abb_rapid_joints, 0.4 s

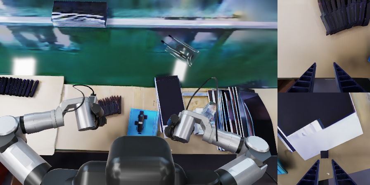R joints -37 -61 59 -123 -55 80 -3, 221 -206 28, 0 0 -100, -33 -94 0, 26. L joints -59 66 -68 -125 65 78 14, 283 187 96, 8 0 -100, 0 -100 0, 37. Camera 76 -20 1268, 30 0 -95, 1 -100 0
T_ROB_R: MoveAbsJ [-36.9,-60.6,58.6,-122.8,-54.6,80.1,-3.1], vmax, fine, tool0;
T_ROB_R: g_MoveTo 26.0;
T_ROB_L: MoveAbsJ [-59.2,66.1,-68.4,-124.7,65.2,78.2,14.5], vmax, fine, tool0;
T_ROB_L: g_MoveTo 37.4;

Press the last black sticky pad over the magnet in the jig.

T_ROB_R: MoveAbsJ [-36.1,-59.0,59.8,-119.9,-53.0,78.7,-4.2], vmax, fine, tool0;
T_ROB_R: g_MoveTo 27.0;
T_ROB_L: g_MoveTo 37.8;
